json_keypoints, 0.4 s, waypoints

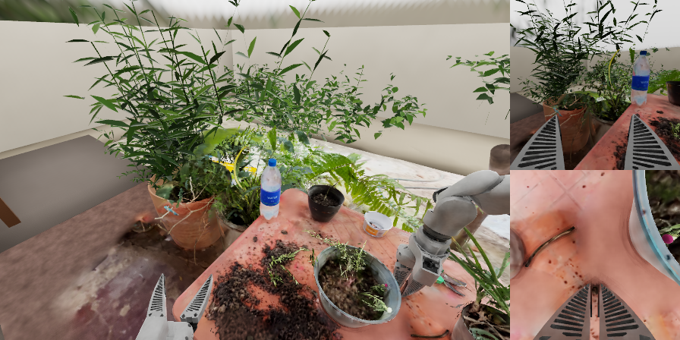R 390 -432 16, -9 6 -99, 55 83 0, 11. L 357 209 137, 99 0 -14, 0 -100 0, 119. Base. Camera 49 24 685, 84 0 -54, 0 -100 0
{"right": {"points": [400.3, -438.4, 135.6, 381.5, -444.4, 16.2, 398.4, -418.8, 16.2]}, "left": {"points": [238.4, 208.8, 153.8, 357.0, 139.1, 136.9, 357.3, 278.1, 136.9]}, "base": [0.0, 0.0, 0.000]}

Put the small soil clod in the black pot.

{"right": {"points": [399.5, -438.1, 137.5, 381.2, -443.4, 18.1, 396.8, -419.7, 18.1]}, "left": {"points": [238.3, 208.8, 154.0, 357.0, 139.1, 137.0, 357.2, 278.1, 137.0]}, "base": [0.0, 0.0, 0.001]}
